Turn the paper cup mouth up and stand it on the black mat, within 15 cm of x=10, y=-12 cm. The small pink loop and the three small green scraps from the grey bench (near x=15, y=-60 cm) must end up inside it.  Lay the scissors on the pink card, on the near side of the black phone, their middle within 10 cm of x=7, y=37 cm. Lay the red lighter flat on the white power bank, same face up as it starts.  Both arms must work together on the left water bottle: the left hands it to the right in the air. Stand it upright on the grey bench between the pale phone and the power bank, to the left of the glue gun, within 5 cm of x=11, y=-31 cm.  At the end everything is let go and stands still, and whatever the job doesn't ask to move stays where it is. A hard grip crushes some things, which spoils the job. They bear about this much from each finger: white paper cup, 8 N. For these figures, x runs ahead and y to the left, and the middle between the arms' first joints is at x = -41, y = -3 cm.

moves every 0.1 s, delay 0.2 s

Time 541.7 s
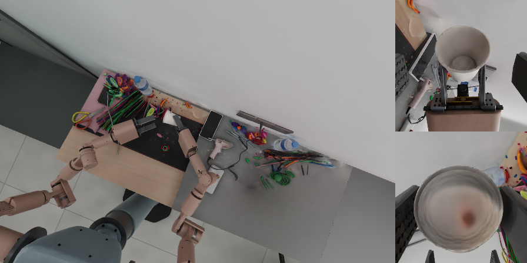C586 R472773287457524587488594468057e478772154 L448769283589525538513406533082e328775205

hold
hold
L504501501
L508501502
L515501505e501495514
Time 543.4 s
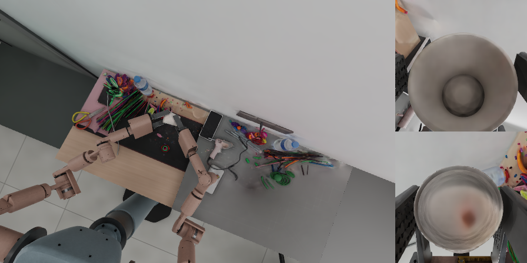C586 R472773287457524587488594468057e478772154 L465773290589525538512407533077e335767218

hold
hold
hold
hold
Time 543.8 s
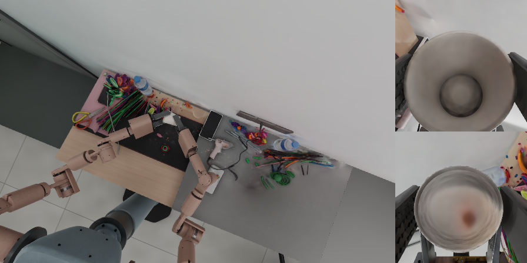C586 R472773287457524587487594468057e478772154 L465773291589525539512406532067e334767219

R500500500501500500519
R500500500500500500519
R500500500500500500506
Re505501499 Le497499505
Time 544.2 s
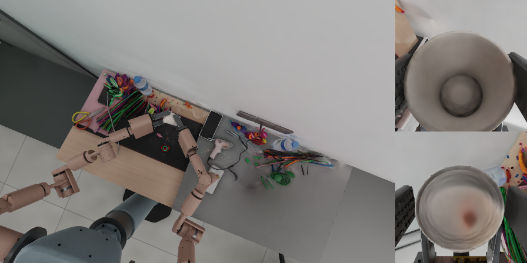C586 R472773287457523587487594468073e478772154 L465773291589525539512406532067e334767220

R503498494e508503494 Le495498507
R506497488
R513495478 L502500495505504503500
R518493470499500500500 L504500489509508505500
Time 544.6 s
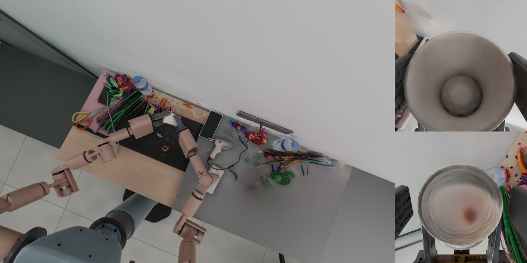C586 R472772285457523587488594469075e480773152 L465773291589525539512406532067e333766222

R530495472493504500500 L507500480518515510500
R540497477489508500500 L510501472526520514500
R552499482485512499474 L510501471529521515500
R559501486481515500474 L510502472529522516500
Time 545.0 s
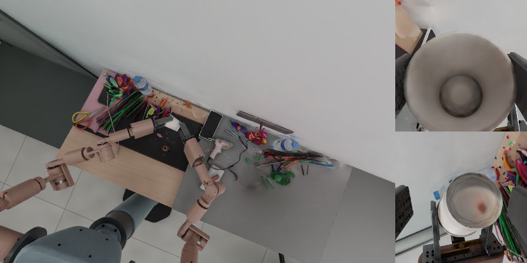C586 R482770274460529587484591462075e485775148 L468773283592528529526404509067e329761231

R561499487480515500490 L510503473529522516500
R560497486480515500500 L509505475529521516500e514473517
R560497483480515500500 L508512477527521516500
R560497481480514500500 L508518478525520515500
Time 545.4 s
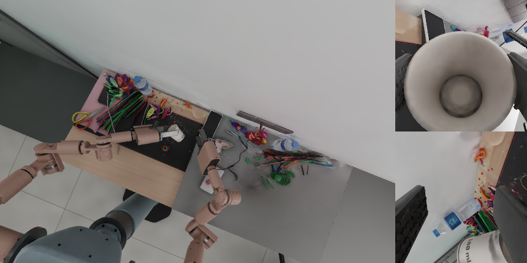C586 R502772268474551582473578444051e494772153 L473773272591538515540417461067e327747248

R559498479480515500500 L506524482526520515500e525492495
R557499477480515500500 L505528484526520515500
R554505476480515500500 L506529485526520515500
R552510475480515501500 L505529487527520516500e531498483
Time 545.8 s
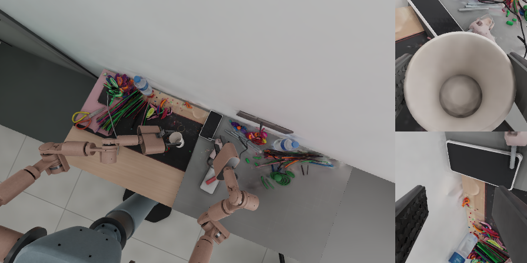C586 R530772257492577564455554429050e511761166 L476782261582557505533460415067e338741247

R547519473479515501500 L504526490520514512500e525503481
R545525473479515501500 L504524492513508507500
R542531472479515501500 L501521498506503504500
R541535471479515501500 L498519502
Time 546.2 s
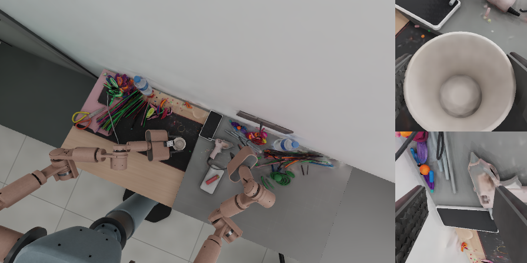C586 R550779246501593537438530428050e522750172 L479793255572570506511497401067e349741241

R537534473481514501500 L498513504e502517483
R535531474482513501500 L498510505e503519481
R525521482487509501500 L499507502
R516512490492506500500 L498505503
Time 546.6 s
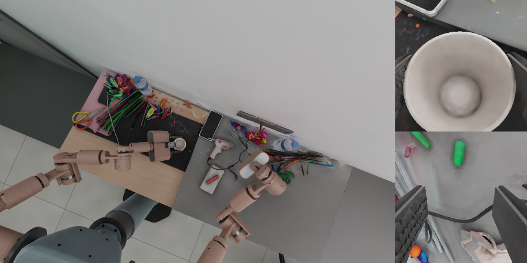C586 R566794233503600507422507438050e528741175 L479799255570571506508501400067e351744237

R508505496497503500500 L498504504501499500515e501507492
R503501499 L498503505501499500515e502508490
R502500501 L498503503499498500505
L499502503
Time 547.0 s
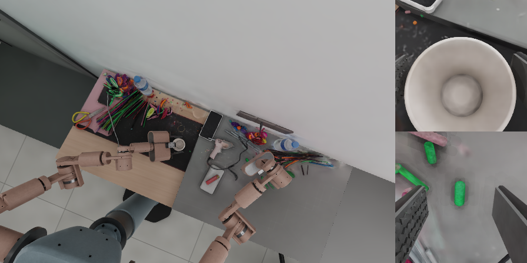C586 R571800229502600496417500444050e531735177 L479801254570571506508501400079e352747233

L498502504
L498502505
L499501503
L499500502
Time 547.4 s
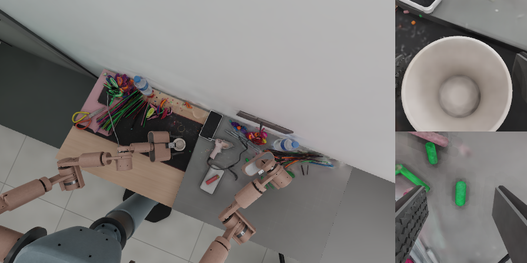C586 R572799229502600496417500444050e531735177 L479801254570571506509500400081e352748231

hold
hold
hold
hold
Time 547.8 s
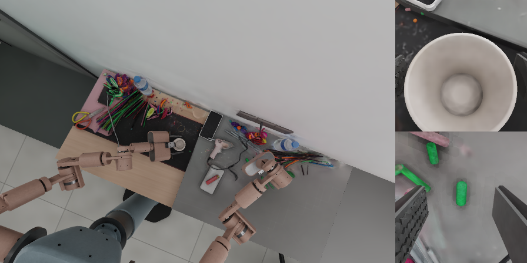C586 R572799229503600496417500444050e532735177 L478801255570571506509500400081e352748232

R499504501500501500480 L497494500
R498508503500501500480 L494488499
R496515505500502500493 L488478500
R495520506500503500500 L483470501501499500500
R497520503 L474475515503493497500e479517498
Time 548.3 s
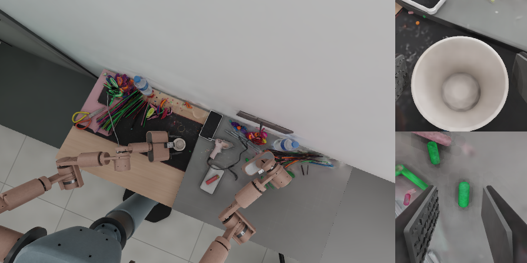C586 R572801230503600496416501445032e531735177 L477797254570571506509500400081e350749232

R499519500 L467482529504488494500e470529490
R499513499 L459492539505484492500
R499508499 L455495546506481490500
R500506500 L453497547507480490500
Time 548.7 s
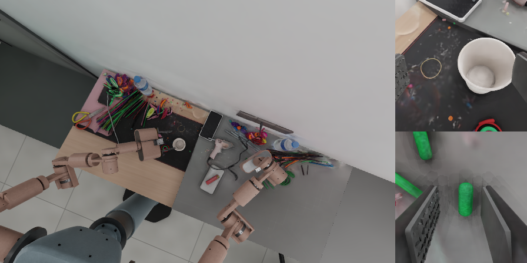C586 R571809231503600496415501447032e530736178 L466786263573565519522504403081e340756231

R500505500 L453497547507480491500
R500502500500500500476 L453497546506480490500
R500501500500500500476 L454497546506480490500
R500500500499500500492 L454497546507480490500
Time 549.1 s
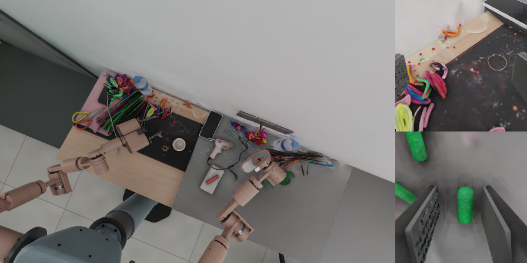C586 R571811231503600496415501447024e530737177 L447783284572550547551507414081e327769221

R499500500 L454496546507480490500
R498495500 L456496544506481491500e496509476
R498489500 L458496542506482491500e501505481
R496478501 L470497530505487495500
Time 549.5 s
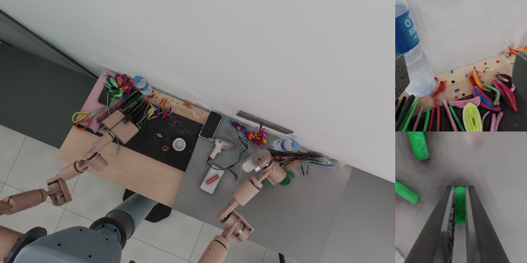C586 R571811232503600496415500447006e530736178 L428780304561534572575504434081e322776207

R493469502 L481499518502492497500
R494473502 L492499508501497498500e495500505
R496479501 L498501502e489500512
R498489500
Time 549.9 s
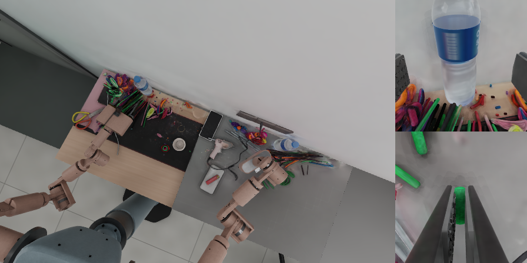C586 R569803231503600495415500447006e529735178 L417778315551525582585501447081e324777201

R500497501
hold
hold
R488497503500494500500
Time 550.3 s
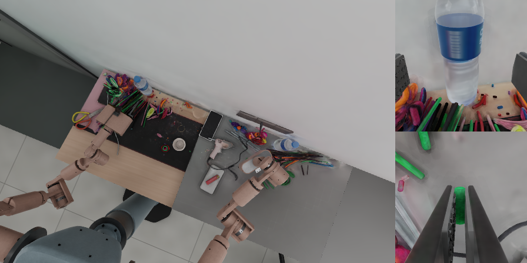C586 R568798232503600496415500447006e529735179 L416779316551524583585500448081e321777204

R476494505500487500500
R457491511500476501500
R442488515500467501500
R435488517500464501500
R434490516500464501500
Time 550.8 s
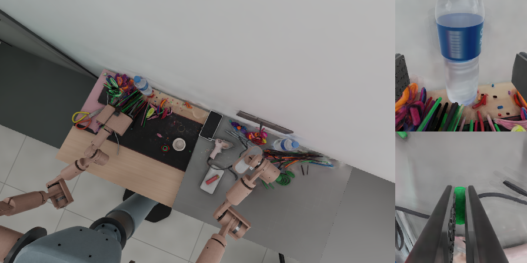C586 R555794235503600497433500426006e524737180 L416779316551524583585500448081e321777204

R434493516500465501500
R433496517500464502500
R433498518500464502500
R433499517501465501500
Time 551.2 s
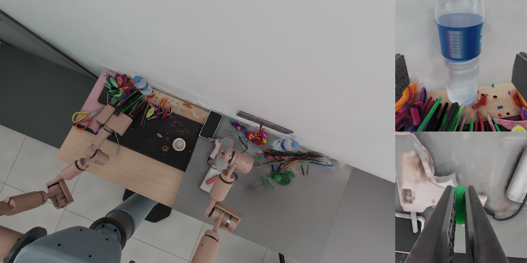C586 R527791242503600498482499402006e514740183 L416779316551524583585500448081e321777204

R433499517501464501500
R433500517500464501500
R436499516500466501500
R438499516500467501500
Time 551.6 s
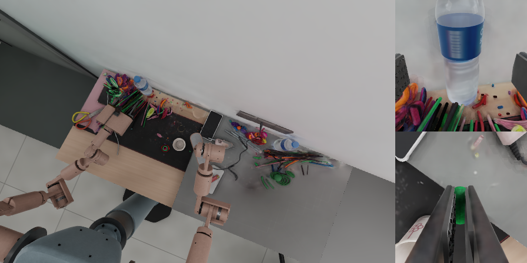C586 R499791249501600500537500407006e503739187 L416779316551524583585500448081e321777204

R455499512500477501500
R471498507500487501500
R488499503500494500500
R497499501
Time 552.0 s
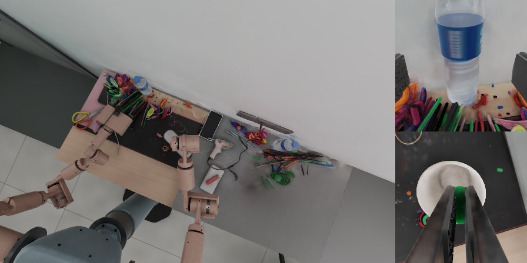C586 R478791254499600500571501429006e493734191 L416779316551524583585500448081e321777204

hold
hold
R500504500
R500509499
R499515499
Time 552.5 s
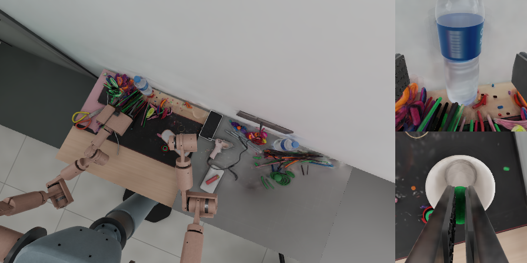C586 R476791255499600501573501432006e492734192 L416779316551524583585500448081e321777204

R499520498
R499523498
R500524499
R500522499
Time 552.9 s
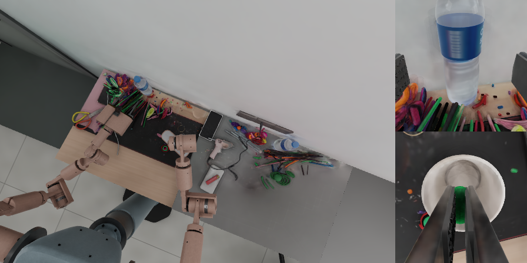C586 R475797255499600501573501432006e491736190 L416779316551524583585500448081e321777204

R500521499
R500515500
R500509500
R500504500500500500512e506499500
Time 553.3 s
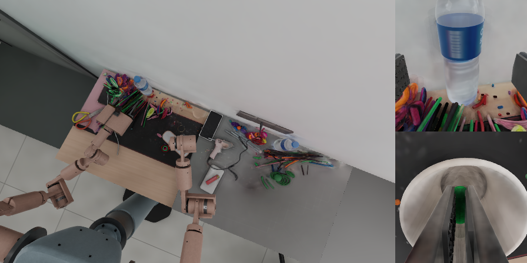C586 R475806255499600501573501432006e491739189 L416779316551524583585500448081e321777204

R500501499500500500512e507498500
R502500500
hold
hold
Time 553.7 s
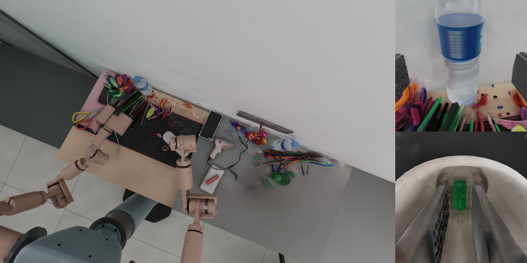C586 R475808254499600500573501432017e492740188 L416779316551524583585500448081e321777204

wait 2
R500494500
R500487500
R500475500
R500466500
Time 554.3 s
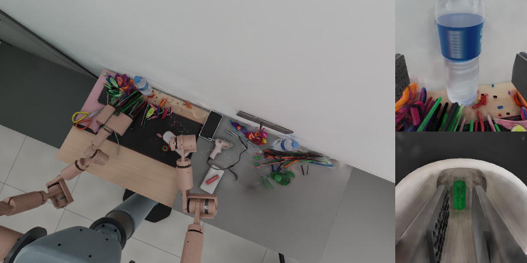C586 R475806254499600500573501432017e492739189 L416779316551524583585500448081e321777204

R506466500501501500500
R511469500501502500500
R532482495500508500533
R551493492501513500533
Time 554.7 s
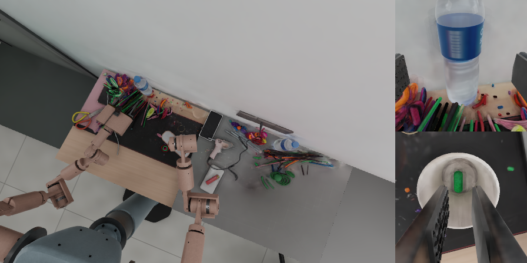C586 R476794254499600501573501431017e495736190 L416779316551524583585500448081e321777204

R561499490501515500509
R564501488500515500500
R564501488500515500500
R564500488501516500500
